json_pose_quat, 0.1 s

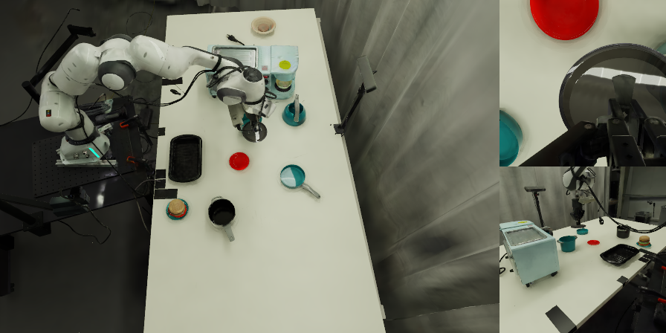R 721 -184 163, 2 -2 -100, 6 100 -2, 12. Camera 474 -960 1403, 12 43 -89, 96 -29 -1
{"arm": {"position": [0.721, -0.184, 0.163], "rotation": [0.008, 0.029, 0.999, -0.010], "gripper": 0.012}}

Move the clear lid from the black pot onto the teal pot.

{"arm": {"position": [0.753, -0.125, 0.153], "rotation": [0.005, 0.037, 0.999, -0.001], "gripper": 0.000}}
